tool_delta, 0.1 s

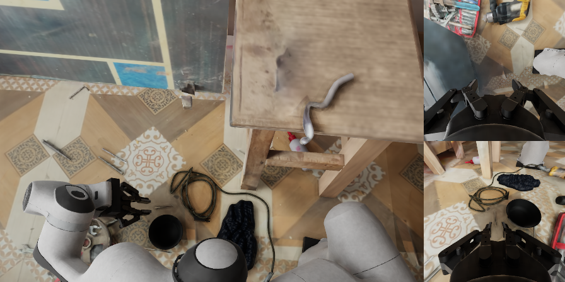R -203 1004 221, 69 72 8, 14 -1 -99, 24. L -129 731 -424, -4 100 -1, 96 3 -27, 85. Camera 1057, 0 92 40, 100 0 0

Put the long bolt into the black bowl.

R499498502501502501499
